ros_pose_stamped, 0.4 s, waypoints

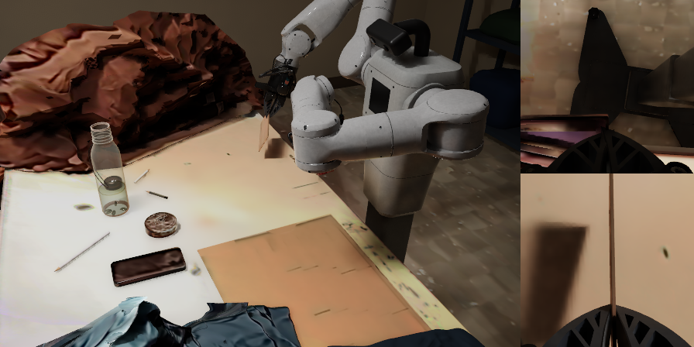R 217 -429 127, 37 5 -93, 92 -18 35, 2. L 94 -182 48, -30 -7 -95, -18 98 -2, 2. Camera 631 957 789, -23 -82 -52, -96 27 0
right_pose: {position: {x: 0.2166, y: -0.4288, z: 0.1269}, orientation: {x: 0.751, y: 0.633, z: 0.159, w: 0.101}}
right_gripper: {position: 0.0019}
left_pose: {position: {x: 0.0942, y: -0.1816, z: 0.0476}, orientation: {x: 0.087, y: -0.984, z: 0.024, w: 0.155}}
left_gripper: {position: 0.0017}

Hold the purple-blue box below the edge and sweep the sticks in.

right_pose: {position: {x: 0.2001, y: -0.4790, z: 0.1149}, orientation: {x: 0.753, y: 0.561, z: 0.213, w: 0.270}}
right_gripper: {position: 0.0000}
left_pose: {position: {x: 0.1311, y: -0.1541, z: 0.0476}, orientation: {x: 0.088, y: -0.984, z: 0.019, w: 0.154}}
left_gripper: {position: 0.0000}
